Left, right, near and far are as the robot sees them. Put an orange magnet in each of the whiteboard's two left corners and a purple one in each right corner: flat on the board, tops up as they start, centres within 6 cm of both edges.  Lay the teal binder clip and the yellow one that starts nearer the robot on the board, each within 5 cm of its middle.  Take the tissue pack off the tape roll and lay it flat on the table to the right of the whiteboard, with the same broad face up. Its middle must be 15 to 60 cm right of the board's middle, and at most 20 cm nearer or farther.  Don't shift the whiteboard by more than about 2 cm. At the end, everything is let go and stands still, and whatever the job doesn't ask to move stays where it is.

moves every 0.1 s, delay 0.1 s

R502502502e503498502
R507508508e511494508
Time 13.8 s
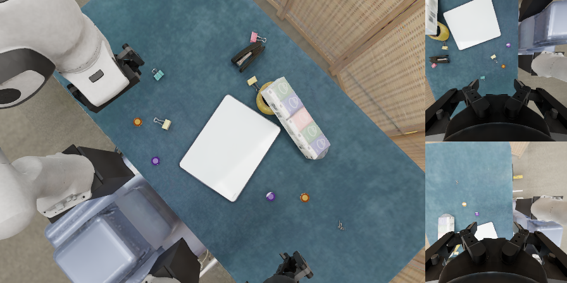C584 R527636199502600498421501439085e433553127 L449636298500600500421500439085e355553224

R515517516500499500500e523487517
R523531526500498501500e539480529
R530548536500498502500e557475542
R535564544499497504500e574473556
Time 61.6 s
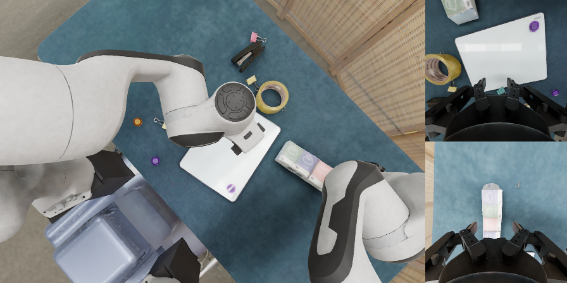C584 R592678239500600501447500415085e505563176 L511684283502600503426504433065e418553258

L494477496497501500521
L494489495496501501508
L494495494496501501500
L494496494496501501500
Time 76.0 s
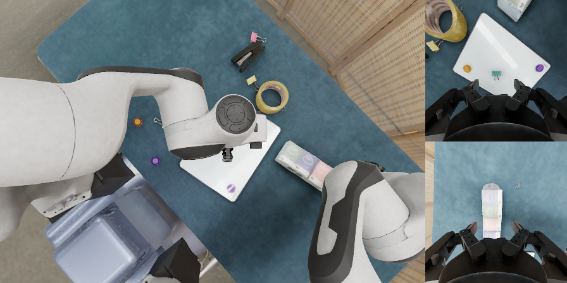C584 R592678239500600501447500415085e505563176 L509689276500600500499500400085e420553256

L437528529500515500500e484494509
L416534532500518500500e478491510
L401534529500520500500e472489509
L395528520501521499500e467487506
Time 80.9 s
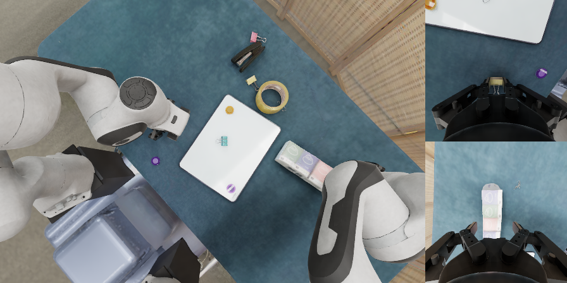C584 R592678239500600501447500415085e505563176 L463701289499600499454499411029e405548258

L534462485501523499490
L539476482501524500490
L542487481500524501490
L543494482500524501490
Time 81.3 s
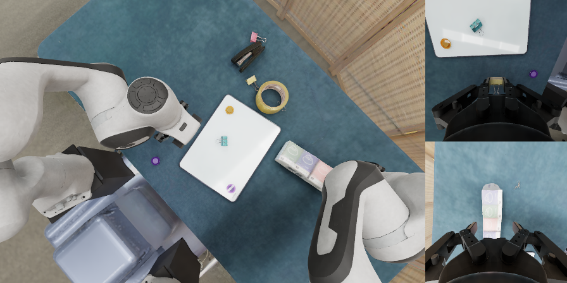C584 R592678239500600501447500415085e505563176 L474691283501600500437501423029e400546253

L544499484500523502490
L546503485500523502490
L547504486500523502490
L548504486500524502490
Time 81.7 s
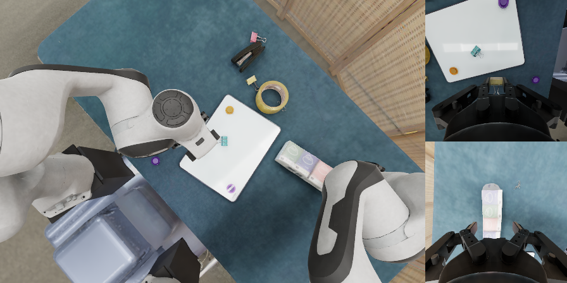C584 R592678239500600501447500415085e505563176 L485691278502600500423501436029e405547253

L548503487500524502490
L548502487501524502490
L548501488501524502490
L548501489502525502490
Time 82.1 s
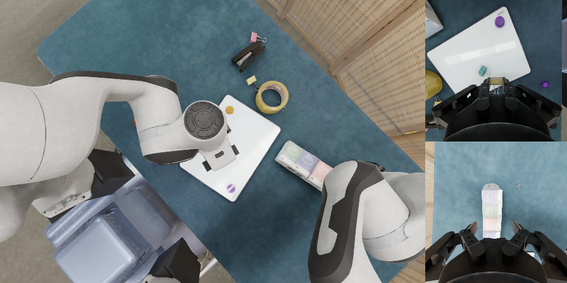C584 R592678239500600501447500415085e505563176 L499691271502600498412501453029e414550255

L548501489502525502490
L547506490502524502490
L546510491502524502490
L537519495502522502490
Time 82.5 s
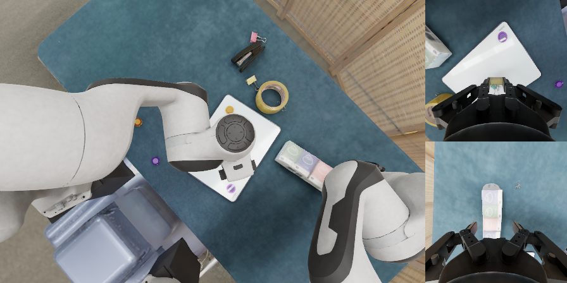C584 R592678239500600501447500415085e505563176 L512692265501600498404501474029e423554256

L528526499502521502490
L517527504502516501490
L510525507502511501490
L508517508502507500490
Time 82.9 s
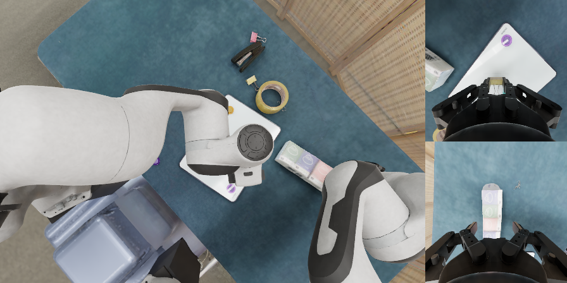C584 R592678239500600501447500415085e505563176 L519700262499600498401499490029e431560258

L506510509503505499490
L506503510503505499490
L506500510503504499490
L506498510503504499525
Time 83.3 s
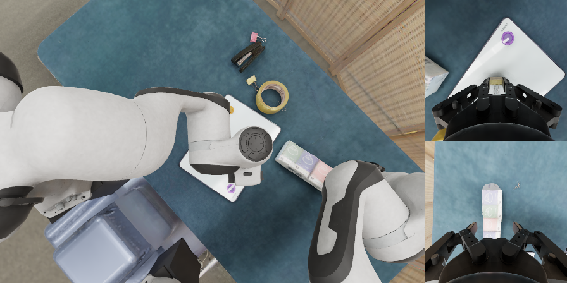C584 R592678239500600501447500415085e505563176 L519704262499600497400498492029e435563259

L506497510503504499525
L505496510503504499525
L505494510503504499518
L505479510503504499536
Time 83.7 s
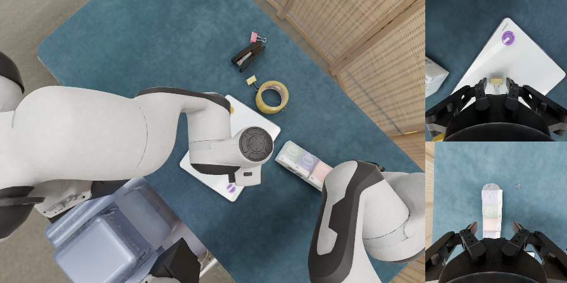C584 R592678239500600501447500415085e505563176 L520704262499600497400499492052e435563259

L504464510503504499531
L503451509503504499530
L500442508502503500518
L497451507502503500505
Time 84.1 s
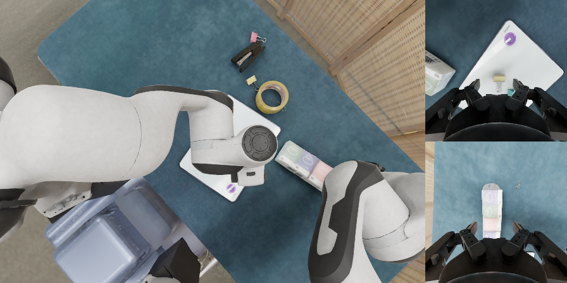C584 R592678239500600501447500415085e505563176 L522699263500600498400500493083e433561258

L495465507
L494480506
L493491506
L492495505
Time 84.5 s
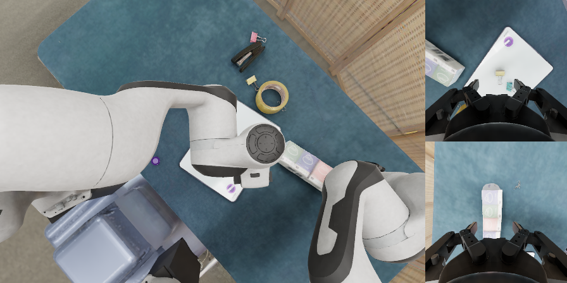C584 R592678239500600501447500415085e505563176 L523690263501600500400501494085e428558257

L493494505
L495494503
L497493501
L498495499
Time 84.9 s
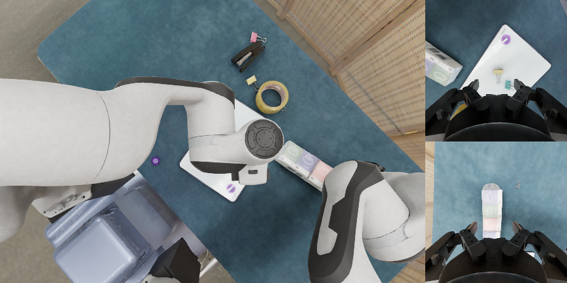C584 R592678239500600501447500415085e505563176 L521690265500600500400500495085e427557258

L499497498
hold
hold
hold
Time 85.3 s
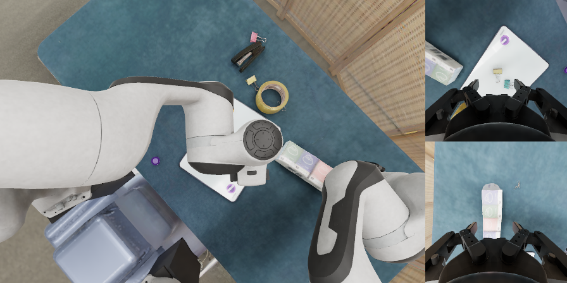C584 R592678239500600501447500415085e505563176 L521688264500600500400500495085e426556257

L501501501
L502501501
L502501501
L502501501
L502501501
L502501501
L502501501
L502501501
L502501501
L502501500
L502501500
L502501499
L502501499
L501502501e501501500
L496503505500502500500e500500501
L490506511500505500500e497499502
L481509517500508500500e494497503
L470512524500511501500e490495504
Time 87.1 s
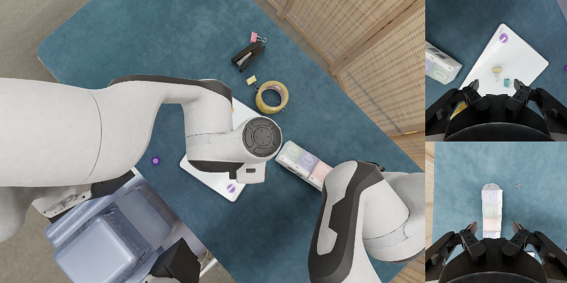C584 R592678239500600501447500415085e505563176 L519689267499600500400499498085e425556258

L460514529500513500500e485493505
L451514533500515500500e480490505
L443512535500516500500e475488504
L435509535500518500500e470485503
